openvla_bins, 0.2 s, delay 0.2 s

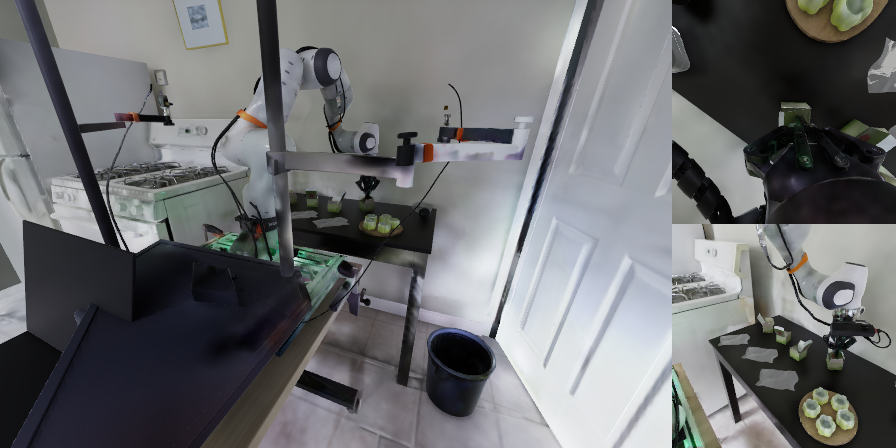R 159 -140 1324, 1 93 37, -93 15 -34, 0. Camera 446, 0 -93 -38

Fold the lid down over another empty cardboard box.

128 130 129 128 128 128 0
